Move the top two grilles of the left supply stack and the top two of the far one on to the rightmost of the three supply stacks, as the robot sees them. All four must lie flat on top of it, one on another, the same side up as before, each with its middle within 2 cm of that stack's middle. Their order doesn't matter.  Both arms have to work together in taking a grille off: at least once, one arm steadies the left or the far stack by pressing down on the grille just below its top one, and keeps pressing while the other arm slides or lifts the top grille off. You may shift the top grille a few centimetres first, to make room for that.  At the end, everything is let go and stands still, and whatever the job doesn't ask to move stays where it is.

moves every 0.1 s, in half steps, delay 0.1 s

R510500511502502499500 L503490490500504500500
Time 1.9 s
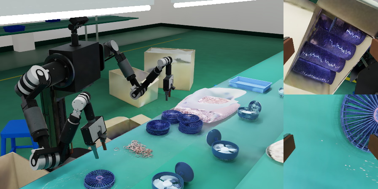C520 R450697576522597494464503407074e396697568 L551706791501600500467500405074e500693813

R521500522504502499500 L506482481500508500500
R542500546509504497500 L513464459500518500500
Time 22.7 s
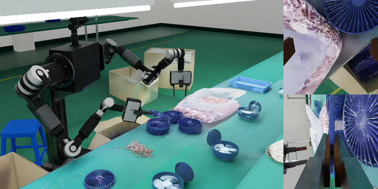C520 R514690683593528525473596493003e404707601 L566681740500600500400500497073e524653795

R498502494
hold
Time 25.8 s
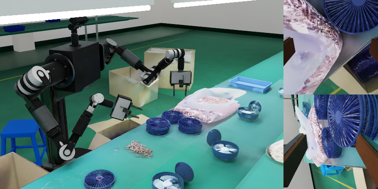C520 R498687678589540523461592490049e400709602 L566681740500600500400500496073e524653795

hold
hold
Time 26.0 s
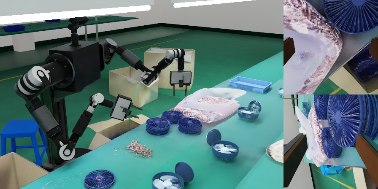C520 R498687678589540523461592490049e400709602 L566681740500600500400500496073e524653795

hold
hold
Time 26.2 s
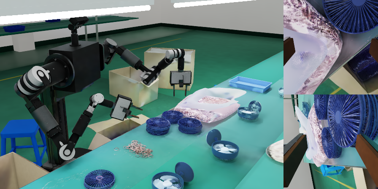C520 R498687678589540523461592490049e400709602 L566681740500600500400500496073e524653795

done
